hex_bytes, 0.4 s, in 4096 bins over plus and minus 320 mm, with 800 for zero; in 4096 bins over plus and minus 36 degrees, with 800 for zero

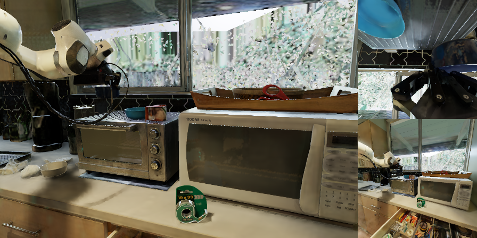R -272 26 1052, 29 62 73, -93 0 37, 6. Camera 412, 0 16 99, 100 3 0

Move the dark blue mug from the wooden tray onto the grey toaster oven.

8BA80288F800800800FFA
